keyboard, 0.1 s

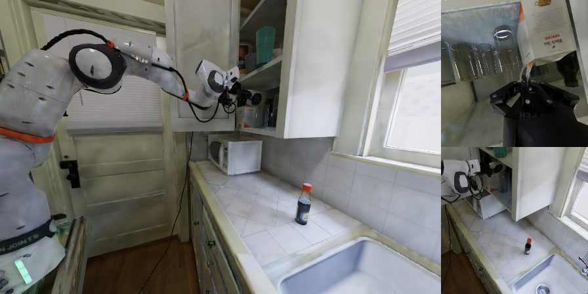R 181 -122 851, 82 33 47, -40 -24 88, 5. Camera 415, 0 19 98, 100 -1 0

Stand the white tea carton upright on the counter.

> x5
